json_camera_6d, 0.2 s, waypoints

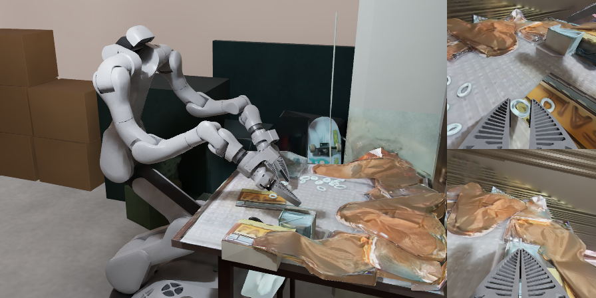R 254 185 1613, 77 63 -11, -28 18 -94, 0. L 248 130 1960, 40 84 -36, -85 19 -49, 38. Camera 851, 0 -94 -34
{"right": {"position": [0.254, 0.185, 1.613], "rotation": [0.574, -0.758, -0.311, -0.278, 0.176, -0.944], "gripper": 0.000}, "left": {"position": [0.248, 0.130, 1.960], "rotation": [0.338, -0.504, -0.795, -0.853, 0.193, -0.485], "gripper": 0.038}}

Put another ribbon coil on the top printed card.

{"right": {"position": [0.255, 0.182, 1.614], "rotation": [0.571, -0.761, -0.308, -0.274, 0.177, -0.945], "gripper": 0.000}, "left": {"position": [0.188, 0.138, 1.945], "rotation": [0.325, -0.500, -0.803, -0.871, 0.172, -0.460], "gripper": 0.033}}
